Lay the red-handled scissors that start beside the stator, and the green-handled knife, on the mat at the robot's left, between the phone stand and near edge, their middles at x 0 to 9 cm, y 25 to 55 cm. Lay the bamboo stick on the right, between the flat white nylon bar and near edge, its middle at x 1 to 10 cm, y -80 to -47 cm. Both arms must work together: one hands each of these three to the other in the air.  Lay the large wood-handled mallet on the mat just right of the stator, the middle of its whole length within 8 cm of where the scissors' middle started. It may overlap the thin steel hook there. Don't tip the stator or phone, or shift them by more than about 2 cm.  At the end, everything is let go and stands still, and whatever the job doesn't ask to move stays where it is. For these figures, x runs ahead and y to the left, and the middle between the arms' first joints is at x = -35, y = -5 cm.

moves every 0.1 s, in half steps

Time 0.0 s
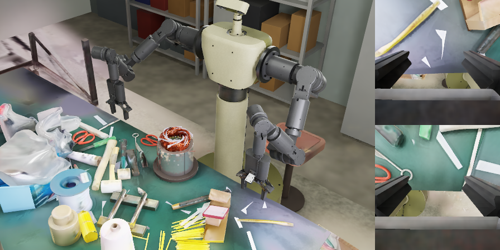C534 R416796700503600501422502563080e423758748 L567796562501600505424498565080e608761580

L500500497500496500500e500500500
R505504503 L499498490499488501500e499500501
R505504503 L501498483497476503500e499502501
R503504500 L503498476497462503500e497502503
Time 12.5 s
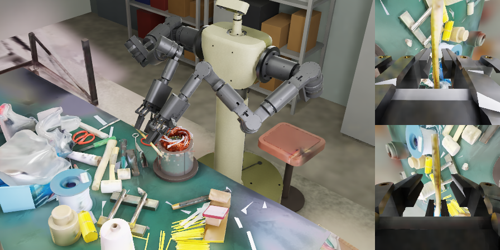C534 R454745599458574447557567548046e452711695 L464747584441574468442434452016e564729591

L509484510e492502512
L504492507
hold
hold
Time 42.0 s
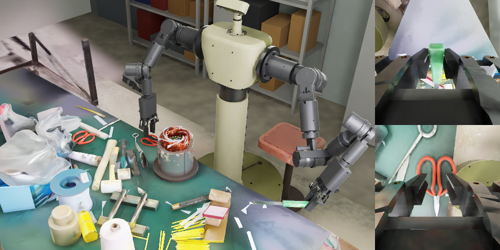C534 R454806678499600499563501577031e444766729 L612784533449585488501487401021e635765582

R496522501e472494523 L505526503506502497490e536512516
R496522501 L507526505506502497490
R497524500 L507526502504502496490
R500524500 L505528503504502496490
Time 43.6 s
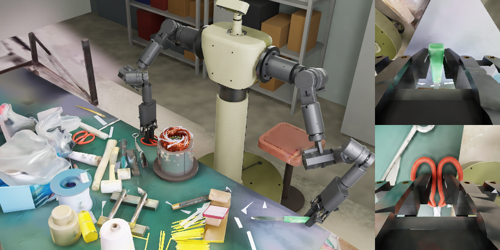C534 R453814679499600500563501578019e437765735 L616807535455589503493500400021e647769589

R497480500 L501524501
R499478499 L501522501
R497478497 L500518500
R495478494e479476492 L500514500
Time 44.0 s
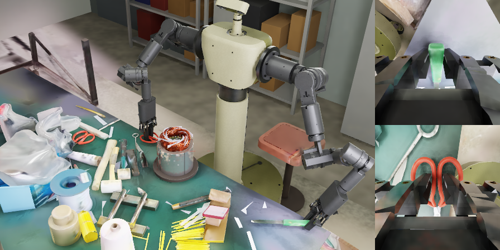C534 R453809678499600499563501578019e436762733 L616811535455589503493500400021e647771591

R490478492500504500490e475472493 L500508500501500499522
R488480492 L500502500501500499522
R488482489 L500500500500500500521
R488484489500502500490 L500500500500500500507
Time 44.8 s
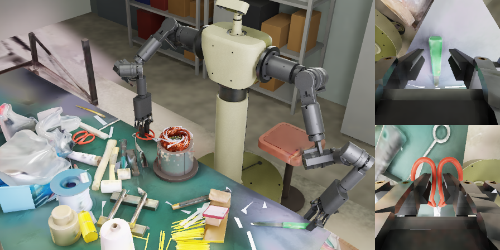C534 R448802674500600499566501576019e432755729 L617810536456590504493501400042e647770590

R486482488500502500490 L497476500
R488484489500504500490 L496476498
R488484489 L496474498499500499500
R486482491501504501490 L496474498
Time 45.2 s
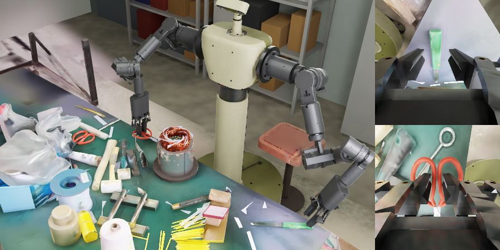C534 R445798672499600500567501574019e430751727 L616804535456590504494501400042e647768588

R486482491 L494476500497502497500
R488484489e486476496 L494476500
R488484489499504501490e485474498 L494476500e509490492
R486482488 L493476498499500499500e512490492
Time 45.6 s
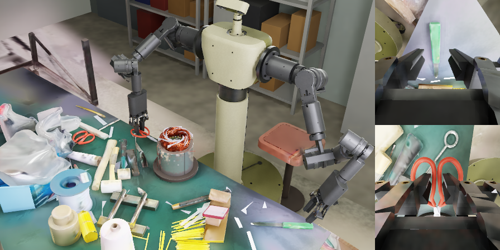C534 R442794669499600500569501573019e428747725 L614798535458591503493500400042e646766585

R486482488 L494476500
R488482489500504500490 L494476500499500499500
R488484489 L493476498
R488484489 L493476498499502499500
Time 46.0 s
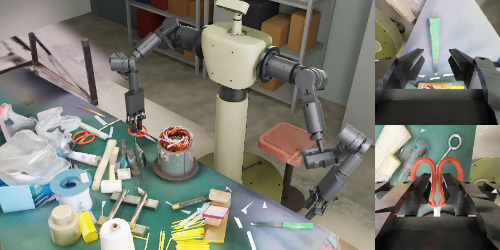C534 R440791667499600500570501572019e428743723 L613793535459591502493499400042e647764583

R485482489500504500490 L493476498e515486492
R485482489 L494476500497500497500e520486493
R488484489 L497478500
R488484489500504500490 L496478498
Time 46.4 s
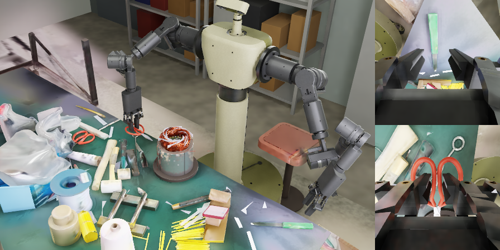C534 R437788665499600500571501570019e427740721 L612788535460592500492497400042e648761581

R492490494e490480501 L497488500
Re490486504
hold
hold
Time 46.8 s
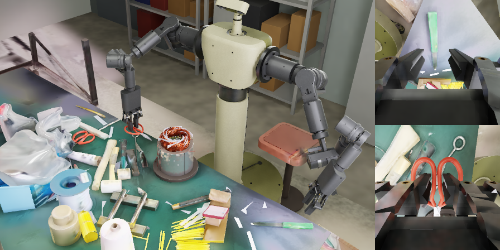C534 R437786664499600500572501570019e426738721 L612787534460592500492497400042e648760580

hold
L500494500
L500486500
L500482500
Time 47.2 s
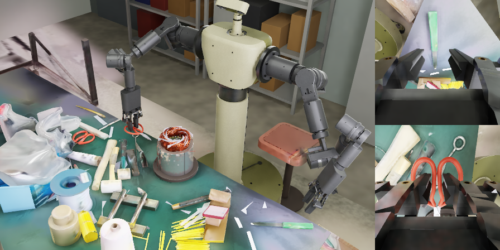C534 R437786664499600500572501570019e426738721 L612785535460592501492497400042e648759579

L500480500e523486496
L500482500e530484497
L500482500
L500490500
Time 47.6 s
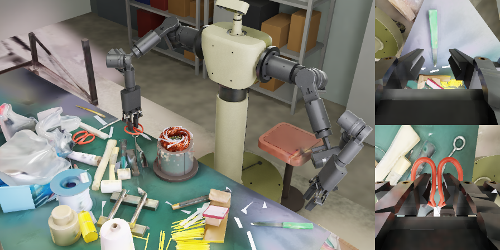C534 R437786664499600500572501570019e426738721 L611782535460592501492497400042e651756578

hold
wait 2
L496502498e497502500
L480506499500502500500e490502498
L459508499503504500500e479504495
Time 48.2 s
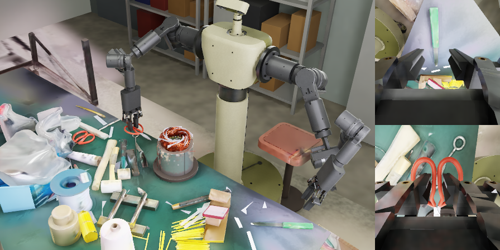C534 R437786664499600500572501570019e426738721 L609782535461592502490498400042e649756577

L438512500503506500500e465504491
L418514498503506500500e452506489
L398514500503508500500e441504488
L381510505500512500500e431500486
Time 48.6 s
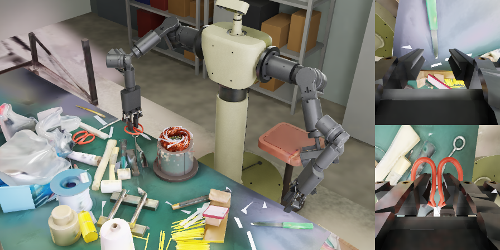C534 R437786664499600500572501570019e426738721 L589785535461592506485500401042e639756574

L365506511497514500500e423496486
L350498516494516500500e416490487
L340488523492518500500e407480487
L333478532487520498500e400474490
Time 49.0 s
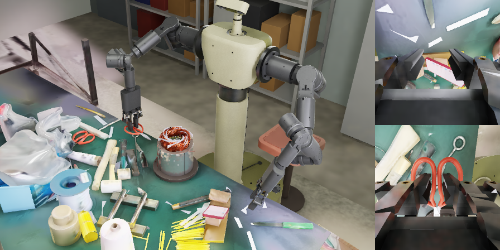C534 R437786664499600500572501570019e426738721 L557784540463593507473496404042e620754572

L326468543483522499500e395466494
L324456553477524502500e395460500
L328446560473524503500e396454507
L335436568470524505500e399446513
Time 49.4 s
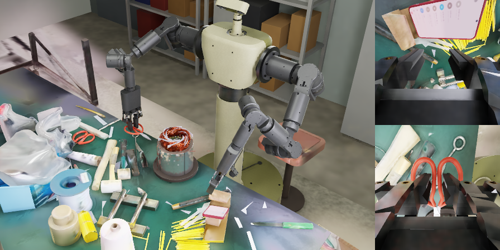C534 R437786664499600500572501570019e426738721 L520775551462592497457479412042e598745572

L340428576468524507500e401442519
L354424583467522508500e408438523
L365420586464522511500e418438528
L381424588464522511500e425440533
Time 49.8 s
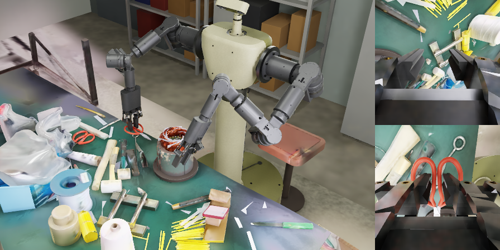C534 R437786664499600500572501570019e426738721 L489759569454587481446456428042e579732577

L398426587467520511500e436442533
L415434582471518510500e446448533
L431442573474516510500e457456530
L444452561480514510500e467466527
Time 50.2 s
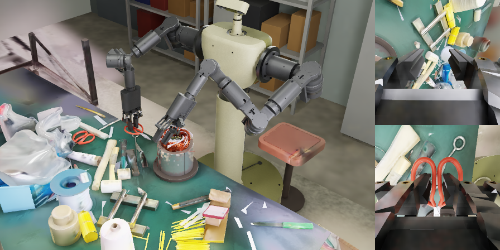C534 R437786664499600500572501570019e426738721 L472745585445578470442438446042e568722584

L462468545485510508500e478476520
L480480526493504504500e487484512
L492492510e494492505
hold
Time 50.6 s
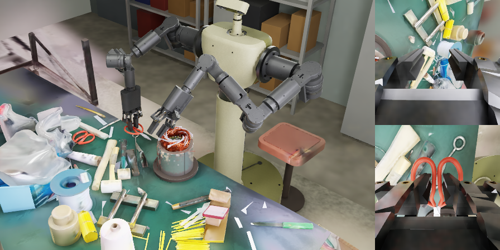C534 R437786664499600500572501570019e426737721 L468742590442575468443434451042e565719586

hold
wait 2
R502492469493502507490e506492486
R507468391478504520490e526468455
R514428310458506537490e552436421
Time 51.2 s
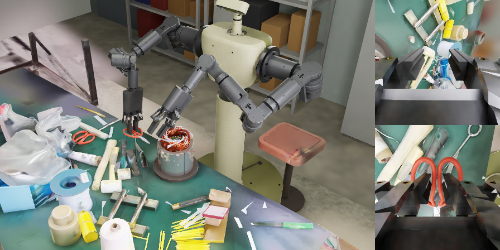C534 R437784654492599493573511567019e428735717 L468742590442575468443434451042e565719586

R530382261442504546490e573416408
R545348263436496549490e581408417
R553344305442494544490e577418436
R543390381462494529490e553448463
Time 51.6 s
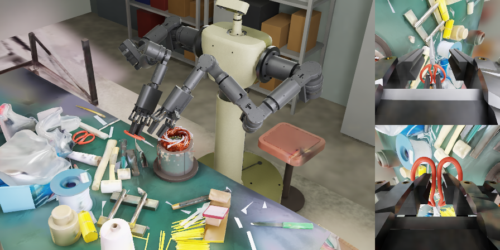C534 R447752604460577450560563549019e445716700 L468742590442575468443434451042e565719586

R524456457487496512490e522480486
R505492493
hold
hold
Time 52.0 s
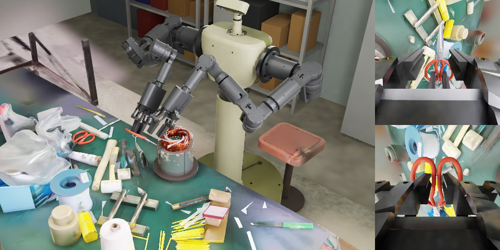C534 R448749600458574447557567547019e447714698 L468742590442575468443434451042e565719586

hold
R504496504
R510494508
R508496506
R511494509
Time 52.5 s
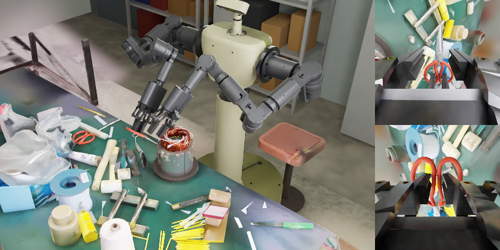C534 R449748602458574447557567547019e447714698 L468742590442575468443434451042e565719586

R515490511e510512496
R515488508e513512494
R514488509
R512486508
